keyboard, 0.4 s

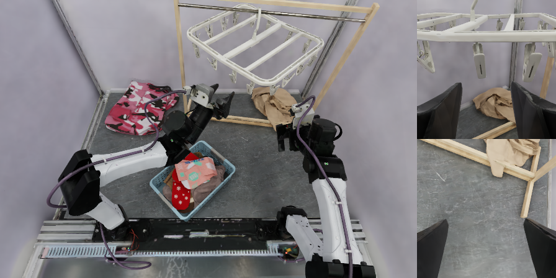R 311 633 468, -6 43 90, 96 -21 17, 86. L 57 474 518, 53 -42 74, 81 -1 -58, 54. Camera 891, 2 82 57, 100 -2 0

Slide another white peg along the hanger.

L> a1 f1
